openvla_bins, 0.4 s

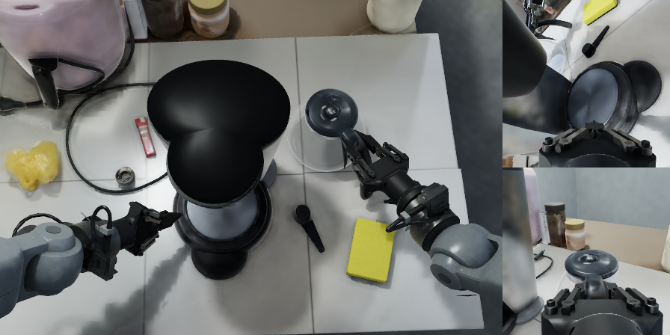R 180 -53 1214, -48 -61 62, 85 -49 18, 29. L -130 85 1206, 61 -17 78, -19 92 35, 0. Camera 1244, 0 -35 -94

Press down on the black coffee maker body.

129 123 115 128 128 128 0 150 160 121 171 137 168 0
